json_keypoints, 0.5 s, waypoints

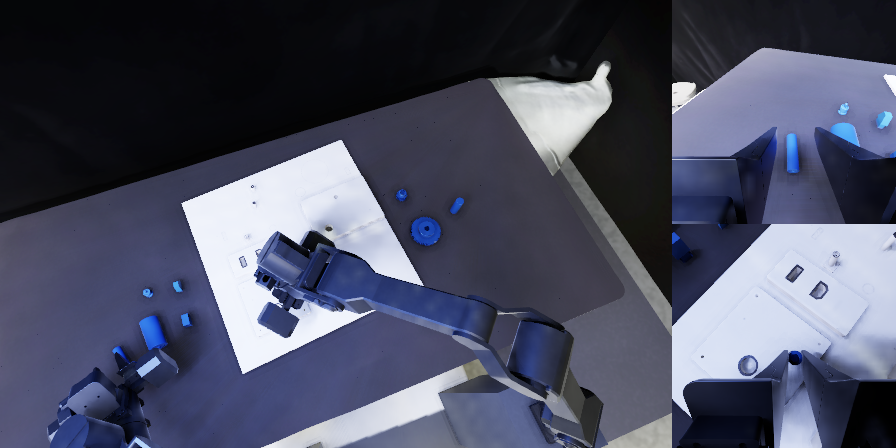R 388 121 42, 36 34 -87, 69 -73 0, 9. L 344 443 75, 85 29 -45, 32 -95 0, 34. Camera 172 98 799, 36 -13 -92, -35 -94 0
{"right": {"points": [344.8, 79.8, 146.0, 378.0, 131.2, 41.8, 398.0, 110.0, 41.8]}, "left": {"points": [242.9, 408.9, 128.5, 353.2, 417.6, 74.9, 335.7, 469.1, 74.8]}}

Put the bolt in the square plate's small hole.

{"right": {"points": [345.0, 79.6, 137.1, 380.6, 128.6, 32.9, 395.6, 112.8, 32.9]}, "left": {"points": [242.9, 408.8, 128.5, 353.3, 417.5, 74.9, 335.8, 469.0, 74.8]}}
